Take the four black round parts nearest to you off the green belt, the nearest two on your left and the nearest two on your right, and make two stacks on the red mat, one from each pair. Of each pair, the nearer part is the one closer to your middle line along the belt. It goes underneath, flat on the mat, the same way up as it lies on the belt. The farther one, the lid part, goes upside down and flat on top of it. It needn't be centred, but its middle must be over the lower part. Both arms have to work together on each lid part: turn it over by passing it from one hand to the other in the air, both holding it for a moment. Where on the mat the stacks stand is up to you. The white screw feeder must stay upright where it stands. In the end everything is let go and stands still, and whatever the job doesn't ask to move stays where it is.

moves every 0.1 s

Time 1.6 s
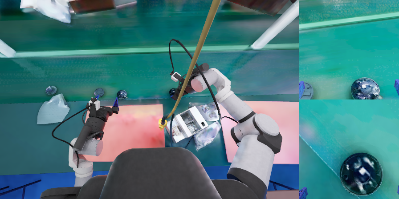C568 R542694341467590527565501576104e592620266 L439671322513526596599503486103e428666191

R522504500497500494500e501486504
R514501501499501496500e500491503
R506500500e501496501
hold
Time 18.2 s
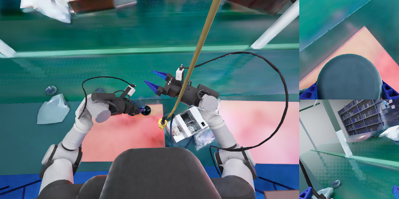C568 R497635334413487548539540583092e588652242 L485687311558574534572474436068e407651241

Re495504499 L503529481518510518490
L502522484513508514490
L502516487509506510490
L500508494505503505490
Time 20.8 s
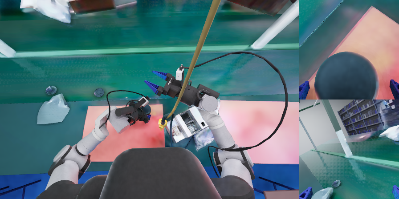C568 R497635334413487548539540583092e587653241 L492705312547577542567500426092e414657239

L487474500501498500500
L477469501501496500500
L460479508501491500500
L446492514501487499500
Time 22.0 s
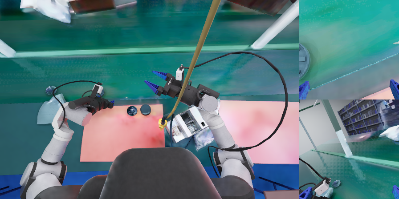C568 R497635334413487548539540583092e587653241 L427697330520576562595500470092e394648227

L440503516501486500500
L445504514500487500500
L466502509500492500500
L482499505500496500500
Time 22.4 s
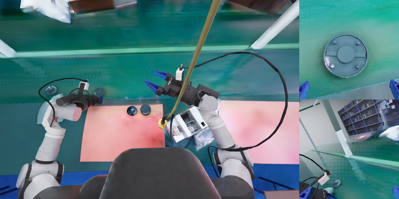C568 R497635334413487548539540583092e587653241 L409699334510576564599500484092e393646227

L494499503
L497499502
hold
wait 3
L501506506
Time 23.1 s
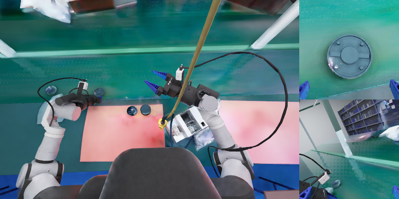C568 R497635334413487548539540583092e587653241 L408699335510576564599500485092e393646228

L502513512
L504522518
L503526522
L503523518
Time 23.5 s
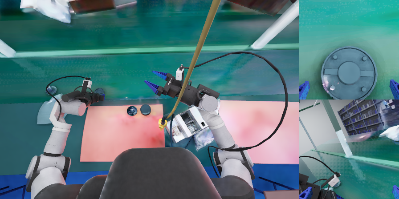C568 R497635334413487548539540583092e587653241 L409707343510576565599500484092e398648234

L502518514
L501511508
L500506504
L500502502500500500460
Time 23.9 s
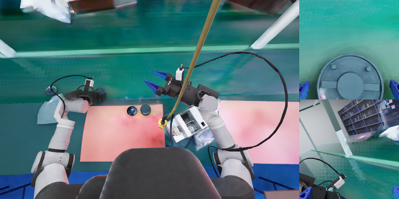C568 R497635334413487548539540583092e587653241 L409711346510576564599500485086e400649237

L501501501500500500460
L501501500500500500460
L500500500500500500460
L500500500500500500460
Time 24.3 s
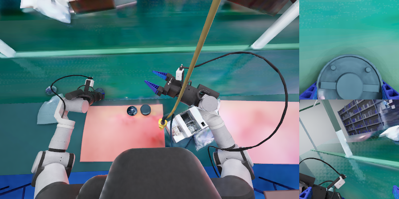C568 R497635334413487548539540583092e587653241 L410711346510576565599500485068e401649238

L500501500500500500460
L500493500
L500486500
L504470500499500497490
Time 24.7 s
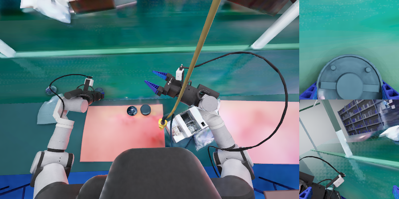C568 R497635334413487548539540583092e587653241 L410708345510577564599499485068e400648238

L508459500498499494490
L521455502495498487490
L532460500492498480490
L537461500490497476490
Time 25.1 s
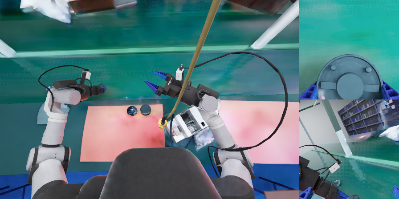C568 R497635334413487548539540583092e587653241 L421692344527578556596475489068e399643243

L537463499488496475490
L541462499489496474490
L541463499489496473490
L541464498488497473490
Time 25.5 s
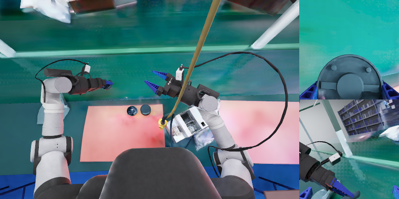C568 R497635334413487548539540583092e587653241 L439677343554572545580440501068e402639252

L541464499488497473490
L540464499488497474490
L540464498488496473490
L541463498488496473490
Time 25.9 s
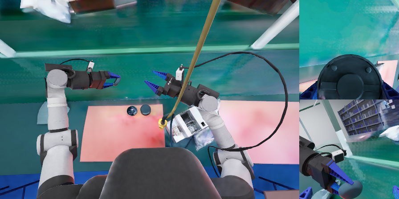C568 R497635334413487548539540583092e587653241 L456662342576553537550415518068e409638257

L541464497488497473490
L541463497488497473490
L540464497488497473490
L540464498489497474490
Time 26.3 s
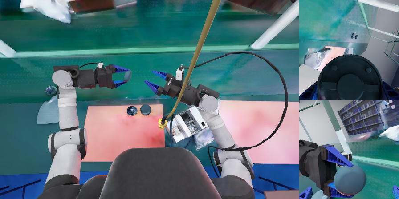C568 R497635334413487548539540583092e587653241 L474646341591526533513408537068e417642258

L539465498488497474490
L533470498490497477490
L527475498492497481490
L514485499496498489490
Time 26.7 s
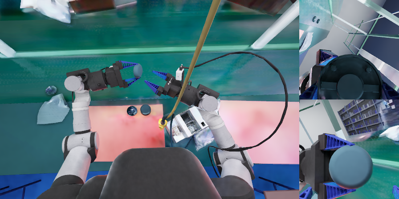C568 R497635334413487548539540583092e587653241 L487634340594503534485414549068e425649257

L505494499499500496490
hold
Le495500498
Le495500498
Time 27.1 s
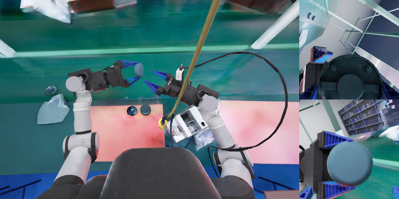C568 R497635334413487548539540583092e587653241 L488633340594501534483415549068e426649256

hold
hold
hold
hold
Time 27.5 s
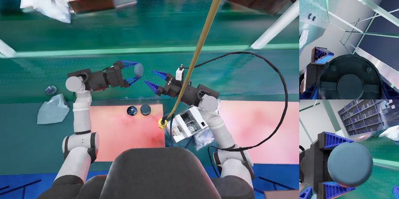C568 R497635334413487548539540583092e586653241 L488633340594501534483415550068e425649256

hold
hold
hold
R491499504
R483498508
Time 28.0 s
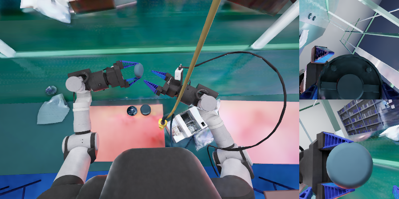C568 R495635335413487548539541582092e585652243 L488633340594501534483415550068e425649256

R474495512
R469495515
R474495512
R482497508
